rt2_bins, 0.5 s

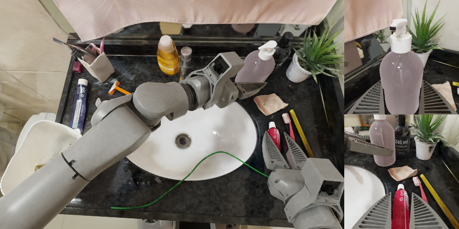R 461 -200 20, 83 -2 -56, -3 -100 0, 37. L 631 -140 54, 50 -74 -45, -83 -56 0, 74. Camera 332 44 550, 33 5 -94, 5 -100 -4

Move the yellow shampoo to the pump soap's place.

0 121 171 179 100 123 156 175 113 181 172 128 129 131 120
